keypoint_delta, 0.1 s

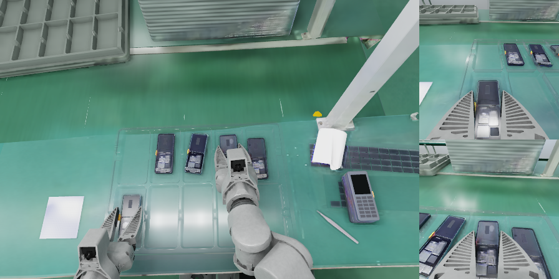R 23 711 272, -8 62 78, 99 0 10, 50. L -256 710 93, -1 66 76, 100 -1 2, 56. Camera 732, -5 92 39, 100 5 0

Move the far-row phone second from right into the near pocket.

R500495500508500501492500499 L500486500496501500505501500
